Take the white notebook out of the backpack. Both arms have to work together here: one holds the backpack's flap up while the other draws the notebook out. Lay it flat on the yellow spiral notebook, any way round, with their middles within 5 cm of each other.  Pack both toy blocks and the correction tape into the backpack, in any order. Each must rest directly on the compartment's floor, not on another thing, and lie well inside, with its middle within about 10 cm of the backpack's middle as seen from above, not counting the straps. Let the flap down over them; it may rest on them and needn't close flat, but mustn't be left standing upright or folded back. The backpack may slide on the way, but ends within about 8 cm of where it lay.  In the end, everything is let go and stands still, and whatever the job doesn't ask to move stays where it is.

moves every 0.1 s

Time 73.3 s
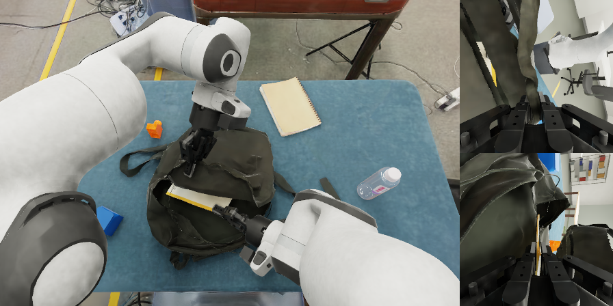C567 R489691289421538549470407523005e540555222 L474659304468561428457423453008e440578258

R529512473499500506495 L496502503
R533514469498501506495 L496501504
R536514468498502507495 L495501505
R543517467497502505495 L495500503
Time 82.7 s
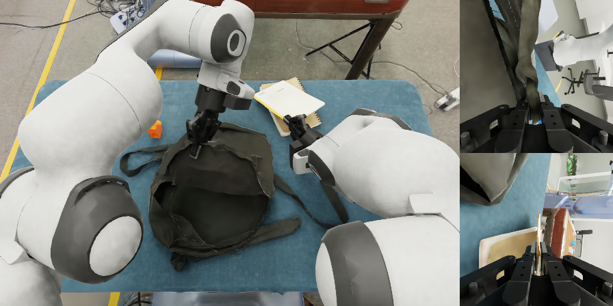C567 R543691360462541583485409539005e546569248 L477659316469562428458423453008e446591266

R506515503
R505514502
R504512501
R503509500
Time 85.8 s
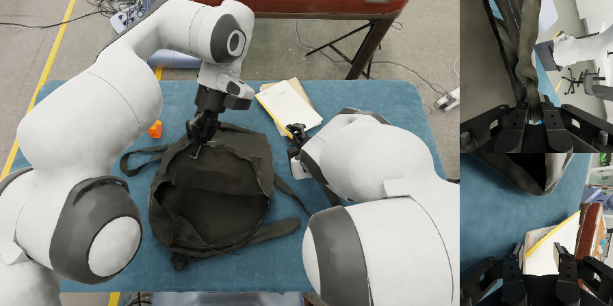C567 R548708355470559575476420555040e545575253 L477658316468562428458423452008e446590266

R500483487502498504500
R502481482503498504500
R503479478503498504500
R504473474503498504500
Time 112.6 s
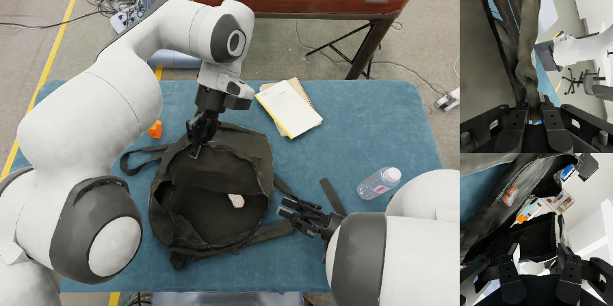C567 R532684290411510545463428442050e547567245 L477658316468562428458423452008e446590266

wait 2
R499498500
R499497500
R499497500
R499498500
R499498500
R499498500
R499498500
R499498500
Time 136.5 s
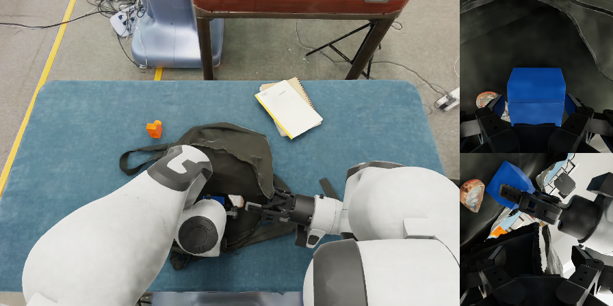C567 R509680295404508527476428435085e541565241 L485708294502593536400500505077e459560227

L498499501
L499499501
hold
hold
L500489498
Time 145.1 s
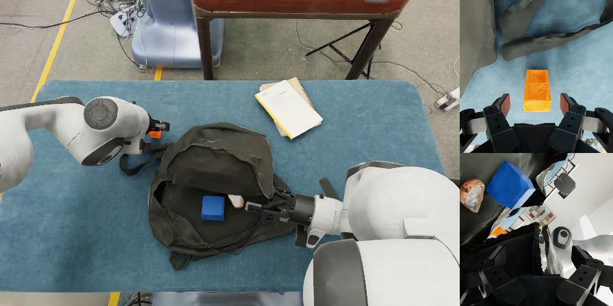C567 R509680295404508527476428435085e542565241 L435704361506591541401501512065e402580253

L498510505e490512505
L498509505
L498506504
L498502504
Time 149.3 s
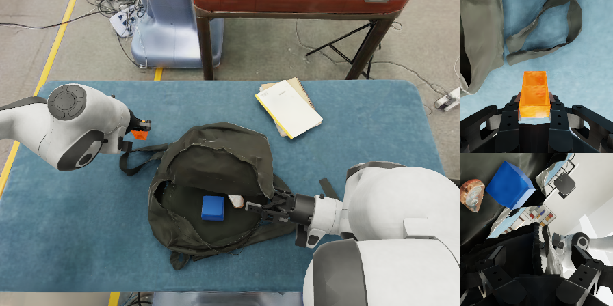C567 R509680295404508527476428435085e542565241 L429686349506594535401502513028e395568235

L484494457493503503490
L484493455493503503490
L483491450493504504490
L485493459494503504490
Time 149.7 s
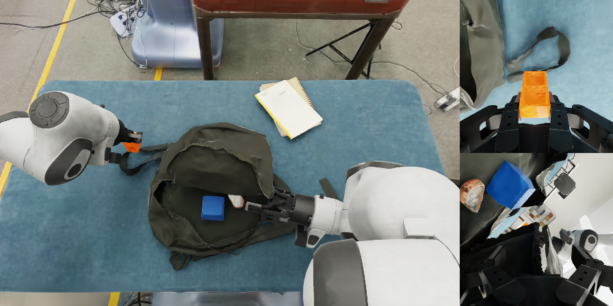C567 R509680295404508527476428435085e542565241 L425684338507595529401502515028e394564227

L484494457494503504490
L486495454494503504490
L487495449493503503490
L489496445493502504490e510483459
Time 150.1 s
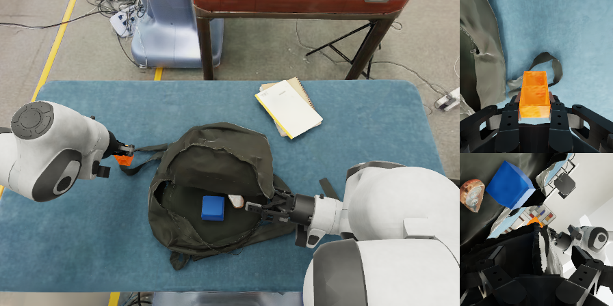C567 R509680295404508527476428435085e542565241 L422682326506597524401502516028e395560217

L491498443493502504490
L495500443493502503490
L501501444494502502490
L507501445495502502490
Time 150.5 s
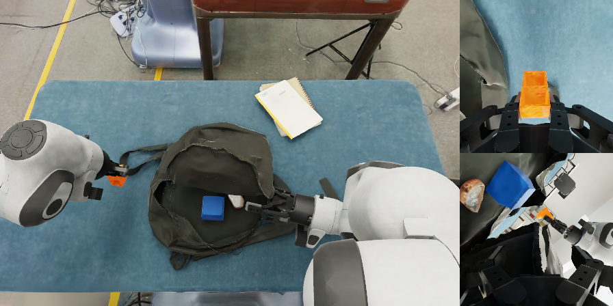C567 R509680295404508527476428435085e542565241 L420681311502598518401499517028e396557205

L511500449496502501490
L521499454497501499490
L528498457
L527498466
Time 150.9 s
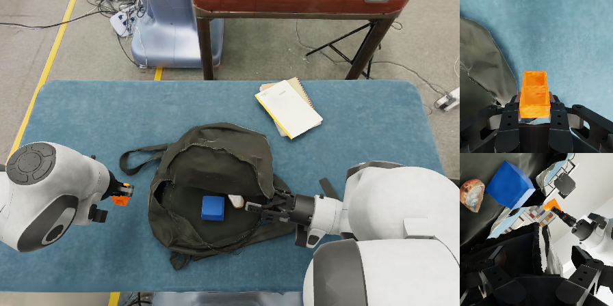C567 R509680295404508527476428435085e542565241 L426681298501599515402499518028e395556196

L534499473502501498490
L539500478503500498490
L537500483504500498490
L541501486505500498490
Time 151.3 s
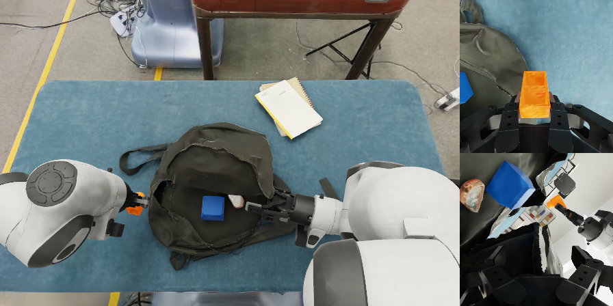C567 R509680295404508527476428435085e542565241 L436681293502599517402499518028e395556193

L543502488505500498490
L540503489505500498490
L542504490505500498490
L544506490505500499490
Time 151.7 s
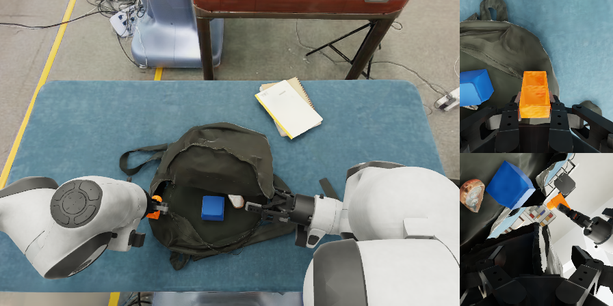C567 R509680295404508527476428435085e542565241 L448681290504597522402500518028e398555194

L541507491505500499490
L544509493505500499490
L545511494506500499490
L534510497504500500490
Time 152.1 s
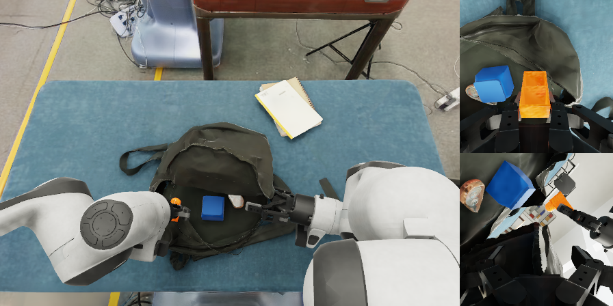C567 R509680295404508527476428435085e542565241 L461681288506596528402501518028e405553198

L524516506505500500490
L516521515507500500490
L509526526509499499490
L505531532509499500490
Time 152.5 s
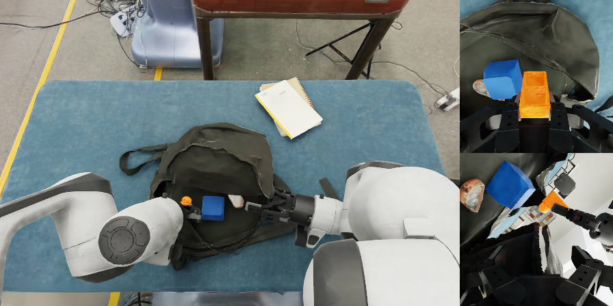C567 R509680295404508527476428435085e542565241 L467685290508593536402502519028e417550205

L503536532506499501490
L503537531503500502490
L505532525e568516554
L506525520
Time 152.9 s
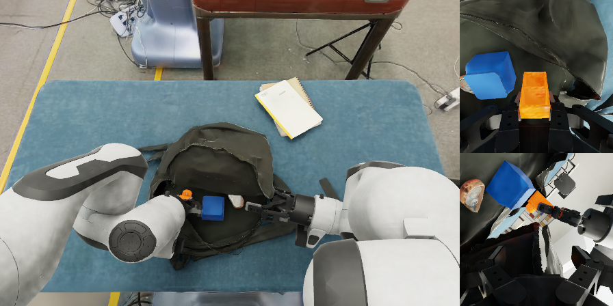C567 R509680295404508527476428435085e542565241 L466692296507591541402499518028e434551217

L506525518
L505523516
L504522516
L504518513
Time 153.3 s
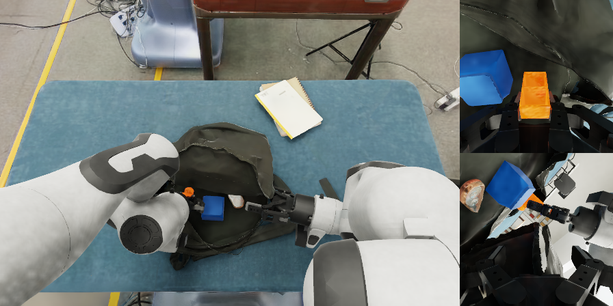C567 R509680295404508527476428435085e542565241 L466697299506591542402498519028e440554225

L505517511
L505515509
L505514507
L505513507
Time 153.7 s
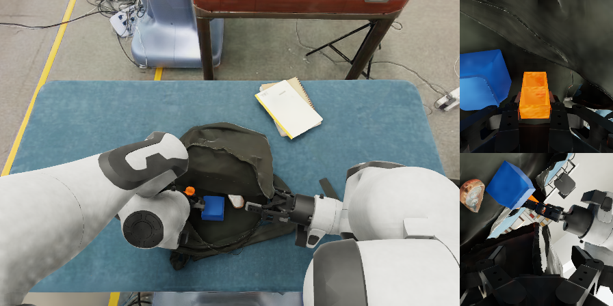C567 R509680295404508527476428435085e542565241 L466701301507591541402499518028e441556230

L504513506
L504514506
L503513506
L503511506
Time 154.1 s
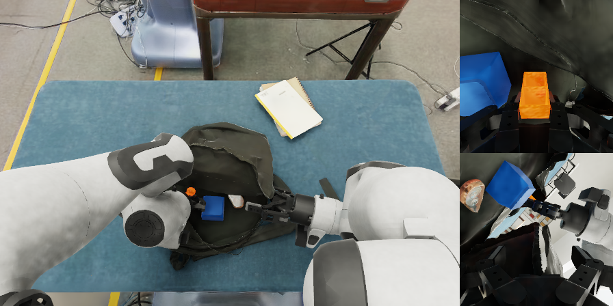C567 R509680295404508527476428435085e542565241 L467703301507591540402499518028e441558232

L503508506
L503506506
L503505506
L503504505
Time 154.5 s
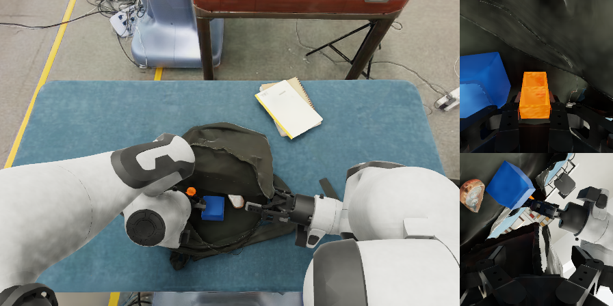C567 R509680295404508527476428435085e542565241 L467704301507591540402499518028e441558233

L503504504
L502503503
L501502501
hold
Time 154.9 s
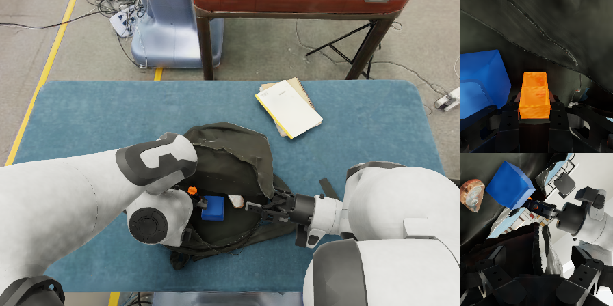C567 R509680295404508527476428435085e542565241 L467705302507591540402499518028e442559235

hold
hold
hold
L500499500500500499514
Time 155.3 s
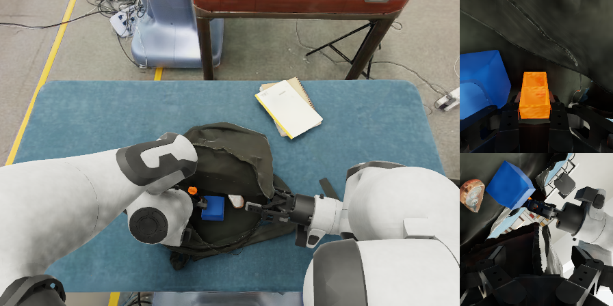C567 R509680295404508527476428435085e542565241 L467705302507591540402499518028e442559235

L500499500500500499513
L500499500500500499513
L499499500500500500507
hold
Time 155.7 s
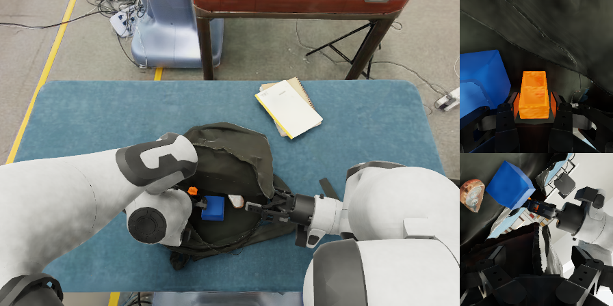C567 R509680295404508527476428435085e542565241 L467705302507591540402500518042e441559235

hold
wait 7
L500490498
L500480496
L500468489
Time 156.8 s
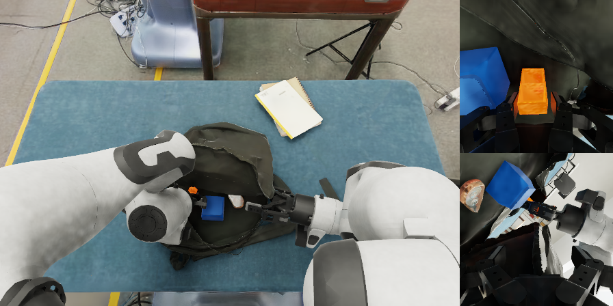C567 R509680295404508527476428435085e542565241 L467703303506592540402499518042e442558233

L500462482
L500467479
L499464465496500499500
L496462453492500500500
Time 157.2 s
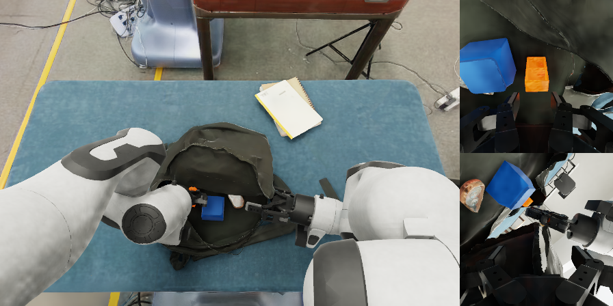C567 R509680295404508527476428435085e542565241 L469694302507591541402500518042e440554222

L482462449487500502500e403482413
L467460443483501504500e386490406
L467468443483502503500e397495417
L458475447481503501500e403501427
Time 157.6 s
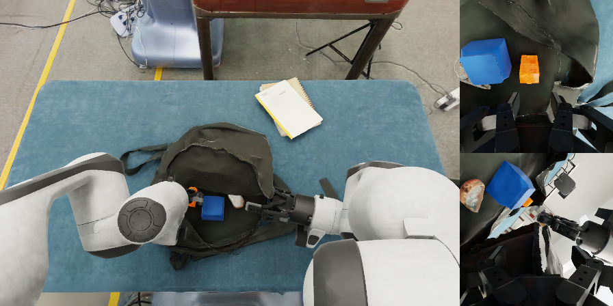C567 R509680295404508527476428435085e542565241 L464686299501593537401495514042e426550210

L453483454482505498500e414507439
L453489468486505497500
L468493479492504496500
L469496489494502498500
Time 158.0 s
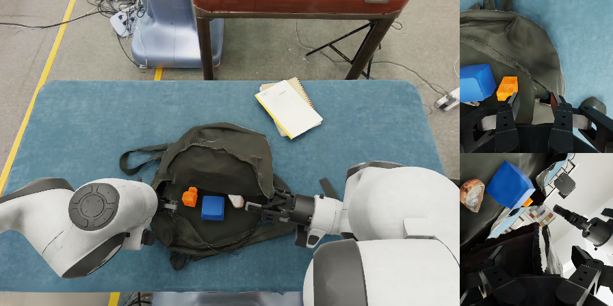C567 R509680295404508527476428435085e542565241 L450682292503597524401499517042e408551197

L467497495494502499500
L459498499493501500500
L467497501495501500500
L464495504496501500500
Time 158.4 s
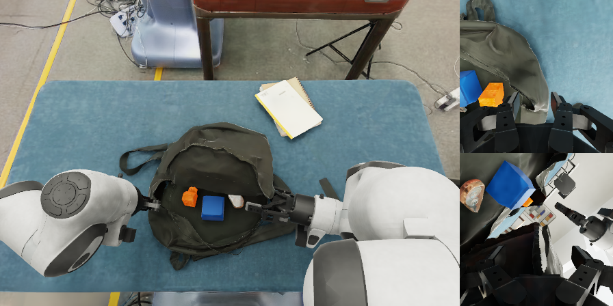C567 R509680295404508527476428435085e542565241 L440682292503598519402500517042e403553194

L462494505495501501500
L455493507494501501500
L465494505496501500500e485507492
L465489507496500500500
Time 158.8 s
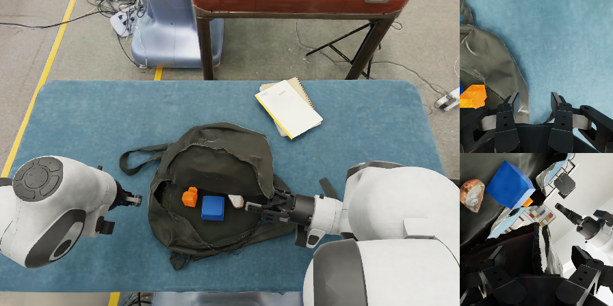C567 R509680295404508527476428435085e542565241 L429681294502599515402499518042e400555192

L465485507495501500500
L464482508494501500500
L472484507496501500500
L467475510495501500500
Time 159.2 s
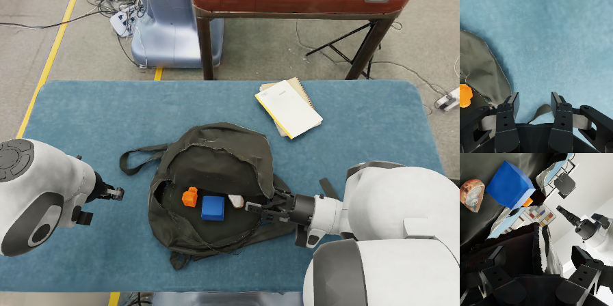C567 R509680295404508527476428435085e542565241 L418677296501599510402499518042e396556190

L460467513493501500500
L467471511495501500500
L479479508497501500500
L492490502
